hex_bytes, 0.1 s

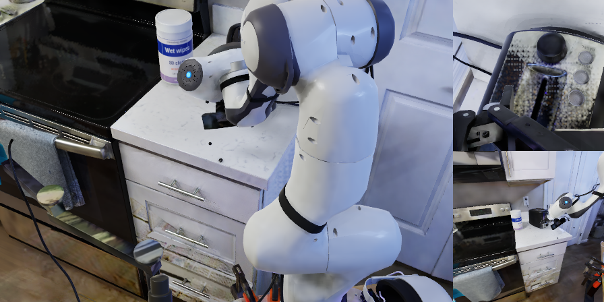R 60 759 1096, 39 62 68, -92 33 23, 88. Camera 840, 1 66 75, 100 -1 0

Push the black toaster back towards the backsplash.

7BC7E181D800800800000
